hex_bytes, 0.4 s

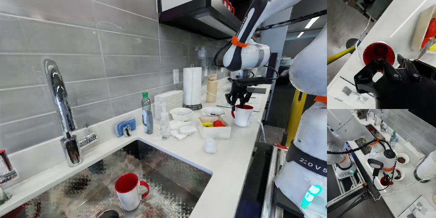R 404 252 698, 6 100 1, -100 6 -5, 36. Camera 354, -2 32 95, 100 5 0

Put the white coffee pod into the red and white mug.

94C9A75477F3896623791
